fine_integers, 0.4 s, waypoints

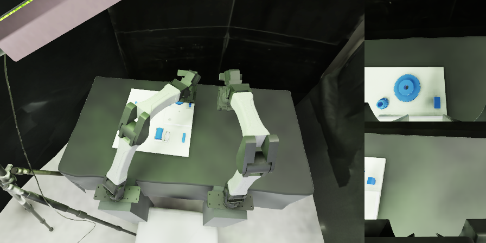R 378 -212 151, 50 0 -86, 0 -100 0, 32. L 470 -28 85, 63 -4 -77, -7 -100 0, 51. Camera -170 -43 932, 52 3 -86, 6 -100 1
37818,-21221,15116,-30302,-53,-8173,3225,47008,-2794,8495,29385,-1014,10510,5127

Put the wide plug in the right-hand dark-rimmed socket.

37805,-21216,15109,-30304,-59,-8154,3191,48672,-4671,7404,29132,-1356,10899,5085
